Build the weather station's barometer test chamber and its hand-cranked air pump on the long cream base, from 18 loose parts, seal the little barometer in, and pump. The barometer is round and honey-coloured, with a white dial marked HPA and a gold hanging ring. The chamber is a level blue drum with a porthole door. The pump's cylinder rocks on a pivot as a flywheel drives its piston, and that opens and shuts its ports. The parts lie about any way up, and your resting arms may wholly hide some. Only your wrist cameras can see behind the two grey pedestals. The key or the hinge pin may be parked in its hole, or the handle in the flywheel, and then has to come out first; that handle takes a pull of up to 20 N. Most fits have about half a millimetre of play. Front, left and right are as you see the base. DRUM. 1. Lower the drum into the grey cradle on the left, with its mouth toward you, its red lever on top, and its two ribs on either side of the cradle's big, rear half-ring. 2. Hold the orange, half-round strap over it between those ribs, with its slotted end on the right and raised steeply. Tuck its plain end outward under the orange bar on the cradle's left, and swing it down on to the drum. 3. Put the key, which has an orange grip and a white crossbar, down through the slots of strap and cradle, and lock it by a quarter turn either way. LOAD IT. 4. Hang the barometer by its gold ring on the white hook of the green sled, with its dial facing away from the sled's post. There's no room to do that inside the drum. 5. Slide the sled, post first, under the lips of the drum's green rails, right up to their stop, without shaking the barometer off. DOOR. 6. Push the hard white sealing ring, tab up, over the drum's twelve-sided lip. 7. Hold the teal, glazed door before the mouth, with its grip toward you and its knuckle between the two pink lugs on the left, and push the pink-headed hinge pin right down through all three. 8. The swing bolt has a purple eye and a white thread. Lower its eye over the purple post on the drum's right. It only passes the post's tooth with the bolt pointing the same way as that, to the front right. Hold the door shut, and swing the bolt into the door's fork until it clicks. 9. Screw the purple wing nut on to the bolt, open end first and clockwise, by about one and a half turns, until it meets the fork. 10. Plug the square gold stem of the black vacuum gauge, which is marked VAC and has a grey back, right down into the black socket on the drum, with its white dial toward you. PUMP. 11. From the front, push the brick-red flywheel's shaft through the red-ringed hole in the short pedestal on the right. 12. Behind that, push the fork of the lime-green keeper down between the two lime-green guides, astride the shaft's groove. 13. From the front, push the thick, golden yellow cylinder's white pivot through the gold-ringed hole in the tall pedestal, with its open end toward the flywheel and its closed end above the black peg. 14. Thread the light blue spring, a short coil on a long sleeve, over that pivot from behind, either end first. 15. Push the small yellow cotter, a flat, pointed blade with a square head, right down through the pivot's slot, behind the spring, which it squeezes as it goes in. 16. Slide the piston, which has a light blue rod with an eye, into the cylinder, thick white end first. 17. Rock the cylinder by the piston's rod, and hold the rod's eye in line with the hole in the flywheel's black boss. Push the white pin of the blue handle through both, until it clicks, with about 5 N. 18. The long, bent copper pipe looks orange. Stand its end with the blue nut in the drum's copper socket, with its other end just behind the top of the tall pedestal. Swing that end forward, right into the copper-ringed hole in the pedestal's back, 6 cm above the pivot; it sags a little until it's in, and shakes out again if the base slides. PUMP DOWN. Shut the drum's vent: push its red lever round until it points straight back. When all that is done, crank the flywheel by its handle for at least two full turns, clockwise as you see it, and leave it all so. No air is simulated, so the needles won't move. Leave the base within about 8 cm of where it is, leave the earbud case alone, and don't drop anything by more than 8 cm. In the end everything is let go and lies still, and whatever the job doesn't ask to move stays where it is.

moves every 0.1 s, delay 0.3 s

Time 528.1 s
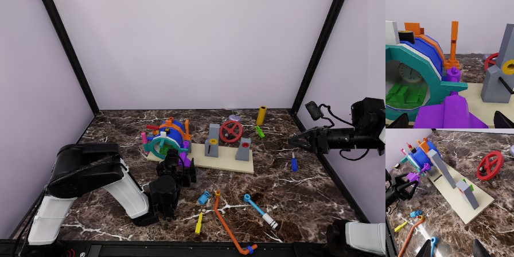C540 R574601360425547546565539565042 L484631369519502598595475482090

L500499500491499437495
L500499500494500459495
L500499500497500479492
L500499500498500488492
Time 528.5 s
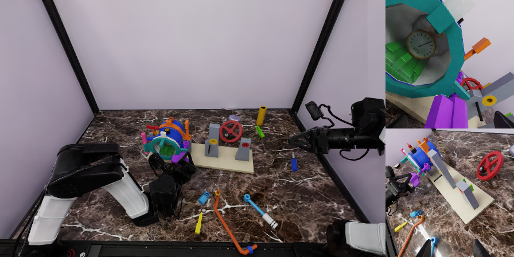C540 R574601360425547546565539565042 L485631369518501598548412492087

L500499500499500493492
L500499500500500496492
L500499500500500498492
L500499500500500500492
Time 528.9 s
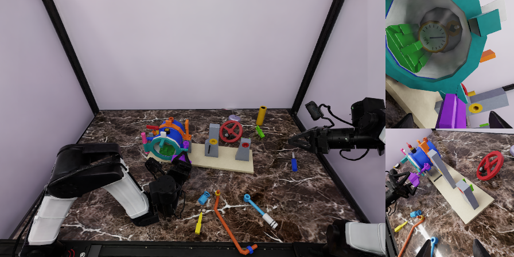C540 R574601360425547546565539565042 L485631369518500598536407494077

L500500500500500500492
L500500500500500501492
L500500500500500501492
L500500500500500501492
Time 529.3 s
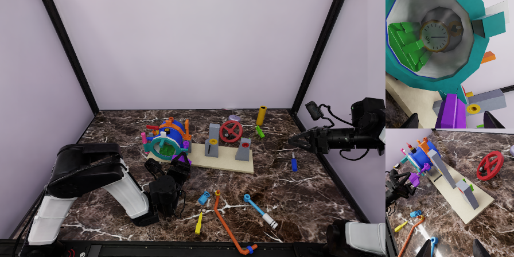C540 R574601360425547546565539565042 L485631369518500598534406494066

L500500500500500501492
L500500500500500501492
L500500500500500501492
L500500500500500501492
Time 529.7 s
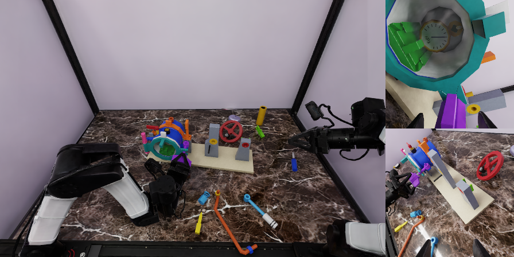C540 R574601360425547546565539565042 L485631369518500598534406494054

L500500500500500501492
L500500500500500501492
L500500500500500501492
L500500500500500501492
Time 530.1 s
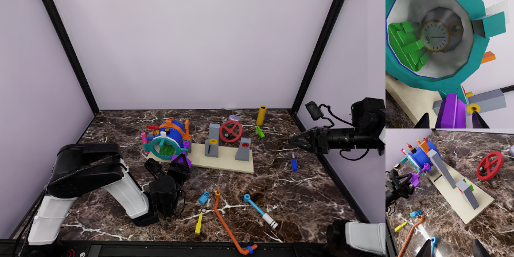C540 R574601360425547546565539565042 L485631369518500598534406494043

L500500500500500501492
L500500500500500500492
L500500500500500500492
L500500500500500501492
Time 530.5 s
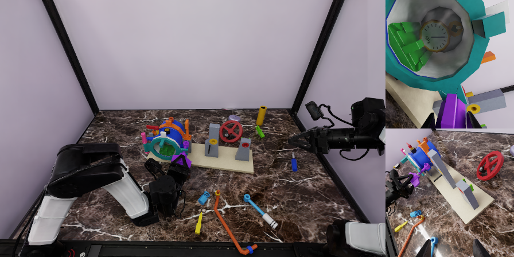C540 R574601360425547546565539565042 L485631369518500598534406494031

L500500500500500501495
L500500500500500501495
L500500500500500500506
hold
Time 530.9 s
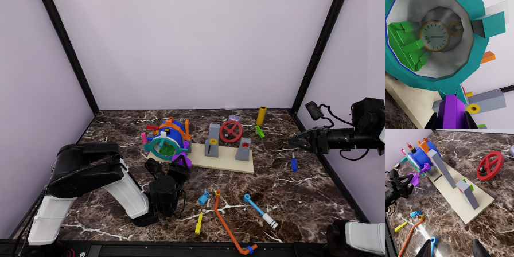C540 R574601360425547546565539565042 L485631369518500598534406494028

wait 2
L501500502
L502500504
L502500503503501522500
L502500503507501544500
L501501503510501564500
L501501503511501574500
L501501503512501579500
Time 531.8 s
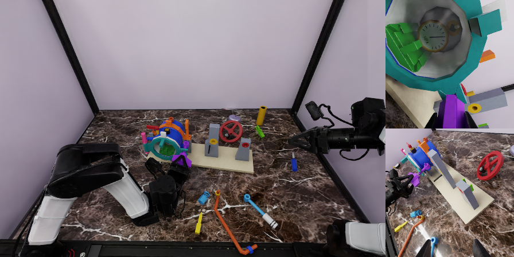C540 R574601360425547546565539565042 L485631369519500598546411492028

L500502503512501582500
L500502503512500583500
L499503503512500584500
L499503503512500585500
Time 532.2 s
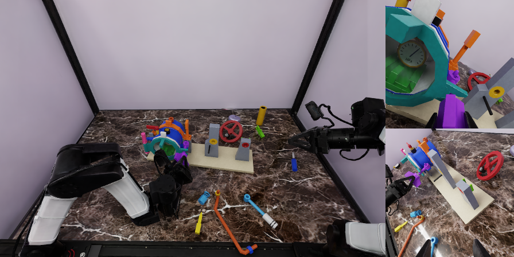C540 R574601360425547546565539565042 L485630369520501598590461482028

L498504503512500585500
L498504503512500586500
L498504502513500586500
L498504502513500586500
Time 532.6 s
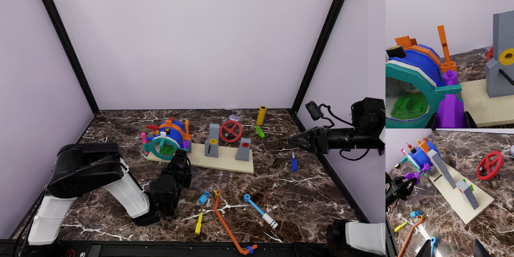C540 R574601360425547546565539565042 L485630369519503598587545481028

L497503503513499585500
L497503503513499584500
L496503502513499583500
L496503502509499561500
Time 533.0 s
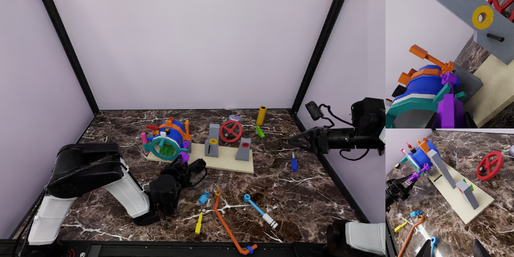C540 R574601360425547546565539565042 L486629369519504598537592489028

L496502502506498539500
L496502502503498520500
L496502501501498510500
L496502501501498505500
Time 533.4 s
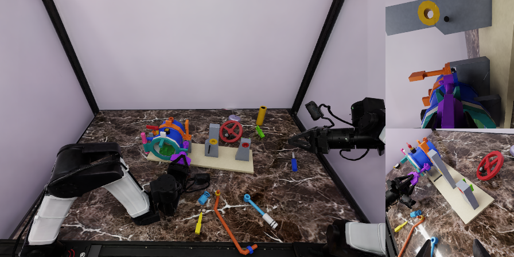C540 R574601360425547546565539565042 L486629369518504598473596501028

L496502501
L497502501
L497501501
L497501501
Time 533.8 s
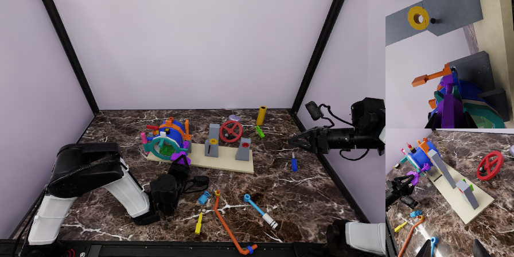C540 R574601360425547546565539565042 L486629369517504598466594502028

L497501501
L497501501
L497501501
L497501501
L497501501
L497501501
L497501501
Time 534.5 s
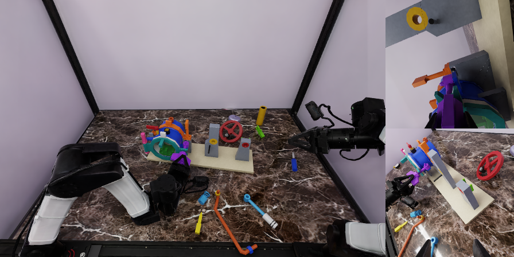C540 R574601360425547546565539565042 L486629369517504598466594503028

L497501501
L497500501
L496500501
L496500501500499500540
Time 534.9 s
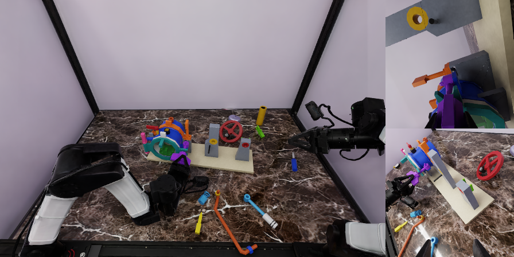C540 R574601360425547546565539565042 L486629369517503598466594503028

L496500501500499500540
L499500501500501500540
L504500499500504500524
L506499498500505500518
L506499497500505500507
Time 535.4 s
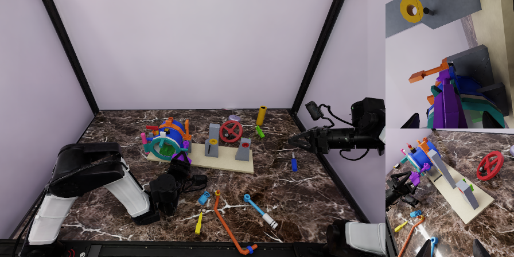C540 R574601360425547546565539565042 L483629370512503599466594501077

L505499498500504500500
L506498498500504500500
L505498498500503499500
L504498497
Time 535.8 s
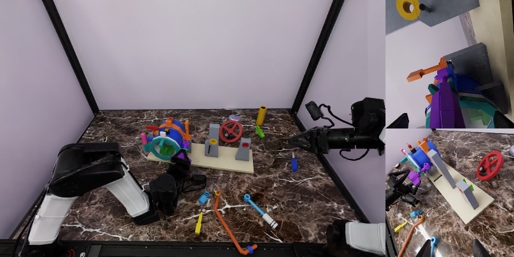C540 R574601360425547546565539565042 L483630370513504599465594501090

L503498495
L502498495497501477500
L502498495493501455500
L501497497490500436500
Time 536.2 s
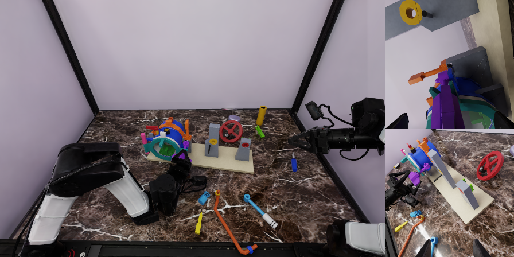C540 R574601360425547546565539565042 L484630370515504599467594501090

L501496498488500425500
L501496498487499420500
L501496498487499417500
L502495498487499416500
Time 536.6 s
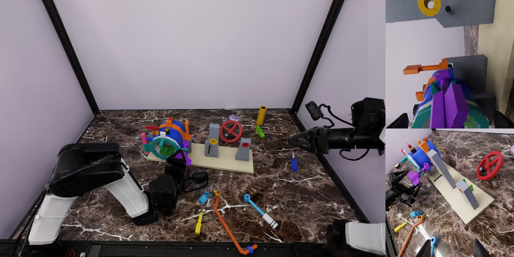C540 R574601360425547546565539565042 L484631370517505598518598492090

L501495498487499416500
L502495498487499415500
L502495498487499415500
L501495498487499414500
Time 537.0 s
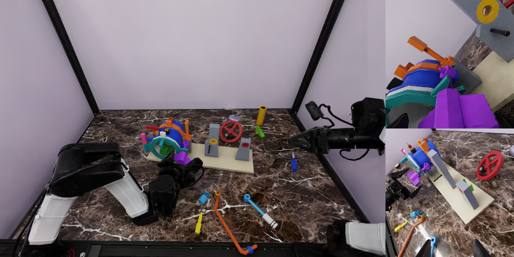C540 R574601360425547546565539565042 L484631370518505598574565483090

L501495498487499414500
L501495498487499414500
L501495498487499415500
L501496498487499415500
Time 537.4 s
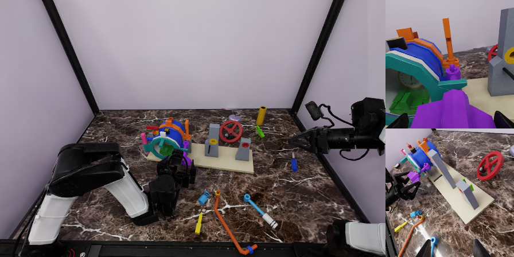C540 R574601360425547546565539565042 L484632370520503598598492481090

L501496498486499415500
L501496498490499437495
L501496498494499460495
L501496498497500480492
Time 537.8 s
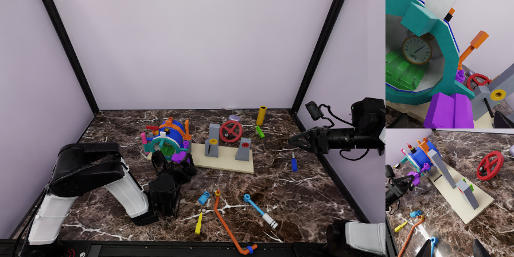C540 R574601360425547546565539565042 L485631370519501598556418490089

L501496498499500490492
L501496498500500495492
L502496498500500498492
L501496498500500499492
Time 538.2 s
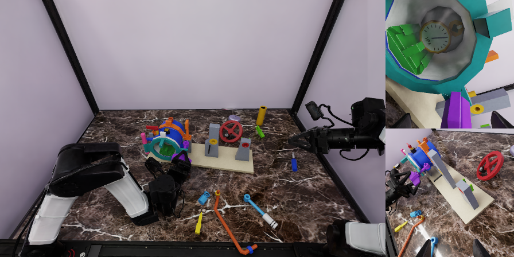C540 R574601360425547546565539565042 L485631370519501598535407494080

L501496498500500500492
L501497498500500500492
L501497499500500501492
L501497499500500501492
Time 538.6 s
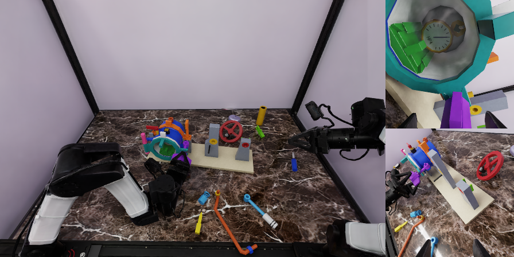C540 R574601360425547546565539565042 L485631370519501598533406494067

L500497499500499501492
L500498500500499501492
L500500500500499501492
L500501501500500501492
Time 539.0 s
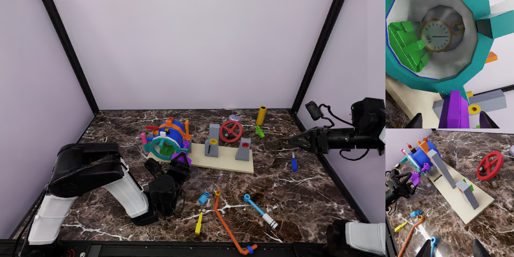C540 R574601360425547546565539565042 L485631369519500598532406494057

L500501501500500501492
L500500501500500501492
L500500501500500501492
L500500501500500500492
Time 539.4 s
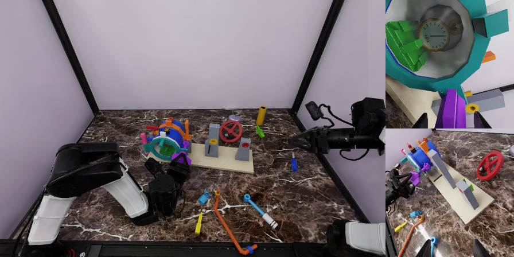C540 R574601360425547546565539565042 L485631369520501598533406494044

L500500501500500500492
L500499501501500500492
L500499501501500500492
L500499501500500500492
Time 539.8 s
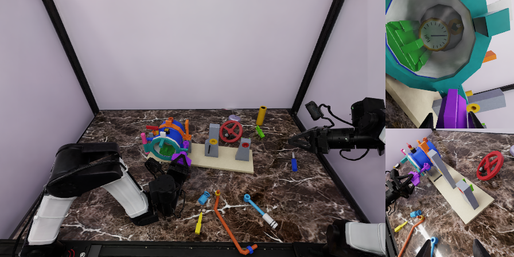C540 R574601360425547546565539565042 L485631369520501598533406494034

L500500501500499500492
L500500500500499500495
L500500500500500500495
L500500501500500500506
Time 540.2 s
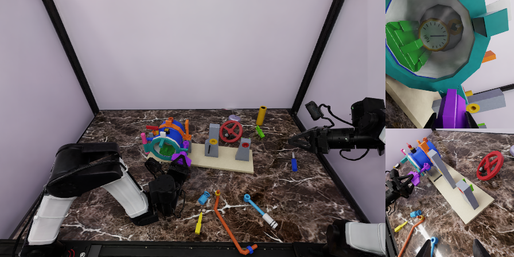C540 R574601360425547546565539565042 L485631369520501598533406494030

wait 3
L501500503
L501500506
L501500506
L502500505504500522500
L501500505507500544500
L501501505511500564500
L500501504512500574500
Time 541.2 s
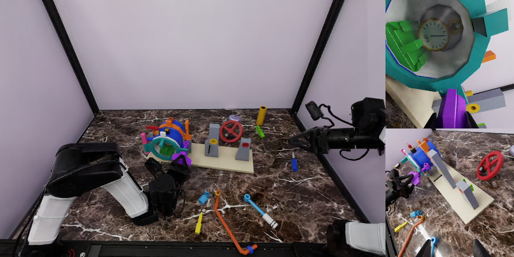C540 R574601360425547546565539565042 L485631369520501598536407493029

L500502504513500579500
L500502504513500582500
L499502504513500583500
L499503504513500584500
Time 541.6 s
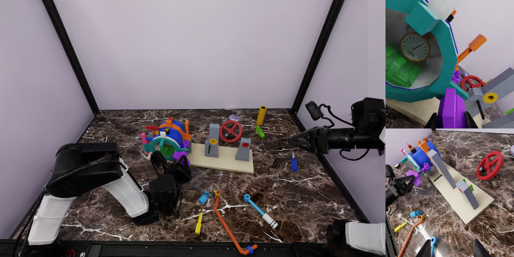C540 R574601360425547546565539565042 L485630369520502598582445484028

L499503504513500584500
L499503503513501585500
L499503503513501585500
L499504503513500585500
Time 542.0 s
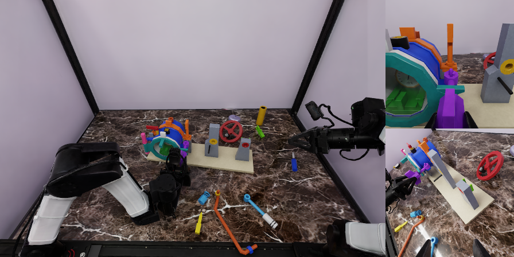C540 R574601360425547546565539565042 L485630370520503598596518480028

L499503503514500585500
L498503503514500585500
L498503503514500584500
L498504503513500584500
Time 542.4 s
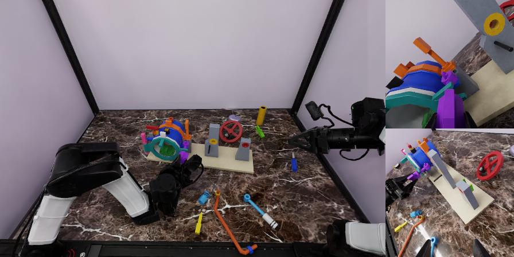C540 R574601360425547546565539565042 L485629370519504598546588487028

L498504503510500561500
L498503503506500539500
L498503503503500520500
L498503502501499510500
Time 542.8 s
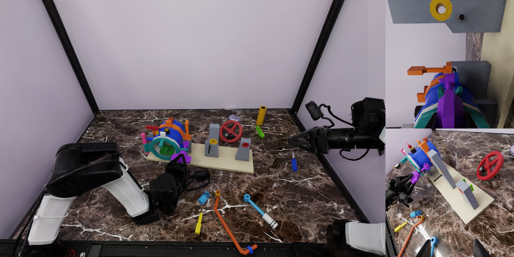C540 R574601360425547546565539565042 L485629370518504598483598499028

L498503502501499505500
L498503502
L499503502
L499503502
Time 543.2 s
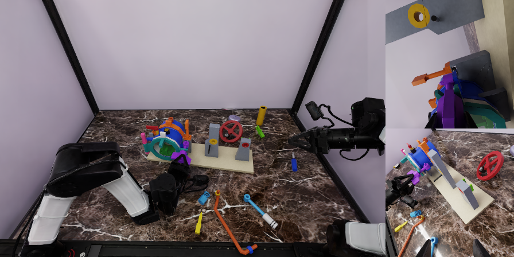C540 R574601360425547546565539565042 L485629370517504598466594502028

L499503502
L499503502
L499503502
L499502502
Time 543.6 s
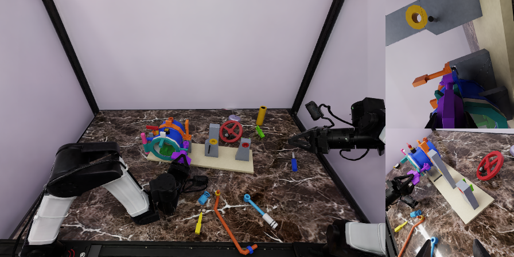C540 R574601360425547546565539565042 L485629370517504598465594503028

L499502501
L499502501
L499502501
L499502501
